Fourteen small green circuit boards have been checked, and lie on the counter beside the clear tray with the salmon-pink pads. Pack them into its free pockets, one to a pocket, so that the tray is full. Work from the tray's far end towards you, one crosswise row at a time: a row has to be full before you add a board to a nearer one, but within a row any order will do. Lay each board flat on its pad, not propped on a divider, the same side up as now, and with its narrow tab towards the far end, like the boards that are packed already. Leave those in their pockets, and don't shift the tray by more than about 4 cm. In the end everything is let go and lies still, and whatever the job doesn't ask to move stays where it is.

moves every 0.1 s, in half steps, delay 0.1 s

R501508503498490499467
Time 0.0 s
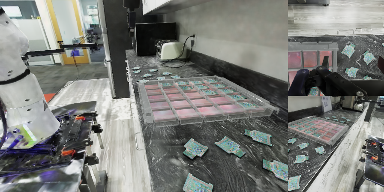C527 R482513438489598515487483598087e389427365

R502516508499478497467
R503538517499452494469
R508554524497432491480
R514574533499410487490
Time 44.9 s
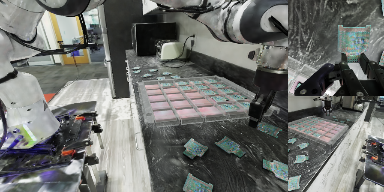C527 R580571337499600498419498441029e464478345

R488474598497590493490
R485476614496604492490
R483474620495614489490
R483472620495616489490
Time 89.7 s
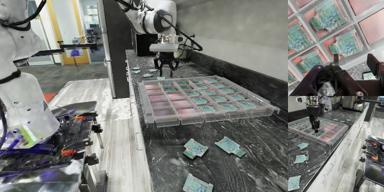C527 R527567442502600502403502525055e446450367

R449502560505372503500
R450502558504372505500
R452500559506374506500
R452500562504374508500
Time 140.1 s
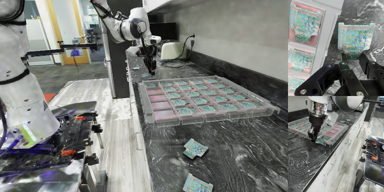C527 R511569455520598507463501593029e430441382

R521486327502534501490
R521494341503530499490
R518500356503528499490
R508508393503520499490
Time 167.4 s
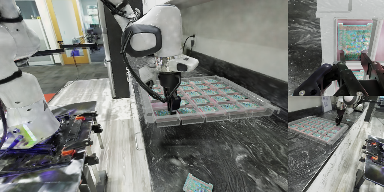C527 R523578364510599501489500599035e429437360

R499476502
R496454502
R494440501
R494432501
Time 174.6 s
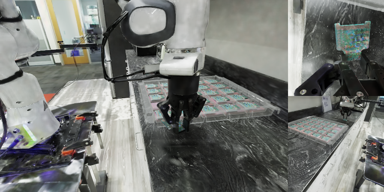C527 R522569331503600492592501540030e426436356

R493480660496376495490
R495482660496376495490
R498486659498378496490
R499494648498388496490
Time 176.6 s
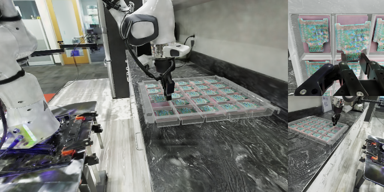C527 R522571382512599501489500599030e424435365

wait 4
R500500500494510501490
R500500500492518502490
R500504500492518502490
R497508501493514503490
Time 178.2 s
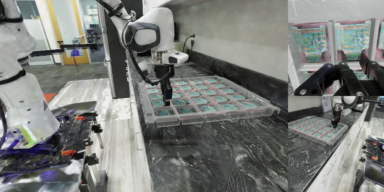C527 R521578382509600496495504600030e428437366

R504498501
hold
hold
hold
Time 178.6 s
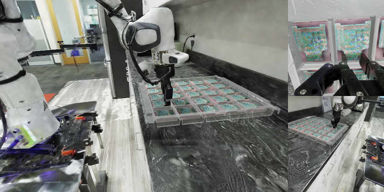C527 R521577382510599496496505600030e428437366

R500500500500502500514
R497500501500500500507
R497500501500500500507
R498498499
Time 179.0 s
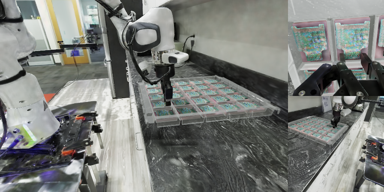C527 R522577382510599496497505600035e428437366

R497474501
R496450499
R496416499
R496386499
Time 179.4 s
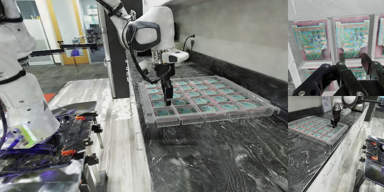C527 R522575381511599495497505600036e426436366

R492374502501500503540
R485376505502498504540
R481400507504498505540
R480424506504496505539
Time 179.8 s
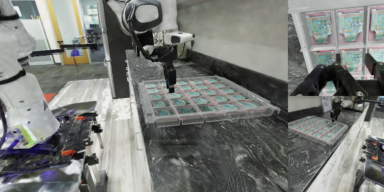C527 R524560381512599494499506600053e419433365

R480456506504496505530
R481476507504494505520
R481488507504494505511
R483492508503494507500
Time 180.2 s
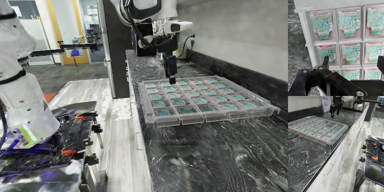C527 R524553381513599494500506600086e414431365

R481492507503494507500
R483492508504494505500
R487490506502496504500
R492490502
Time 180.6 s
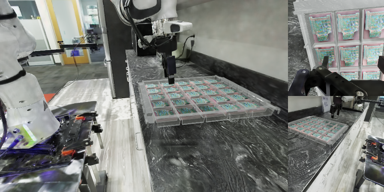C527 R522553382511599495498505600087e413431365

R494494498
R497498498
R499502497
R499504497
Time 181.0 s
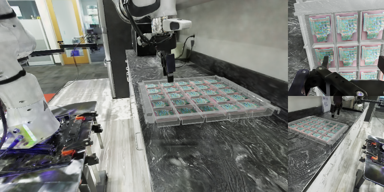C527 R521552382510599496497505600087e412431365

R499504497
R498504499
hold
hold
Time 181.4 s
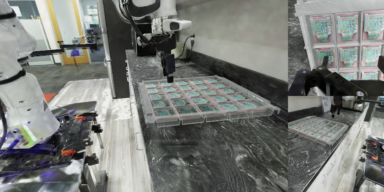C527 R521552382510599495497505600087e412431365

hold
hold
hold
hold
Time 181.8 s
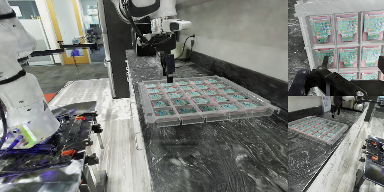C527 R521552382510599495497505600087e412431365

hold
hold
hold
hold
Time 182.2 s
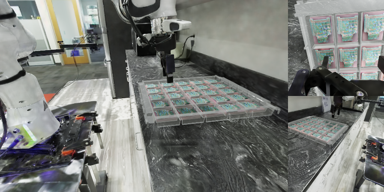C527 R521552382510599495497505600087e412431365

hold
hold
hold
hold
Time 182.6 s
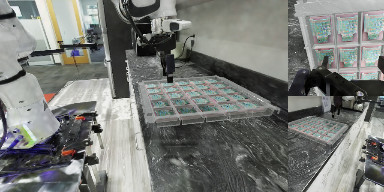C527 R521552382510599496497505600087e412431365

done
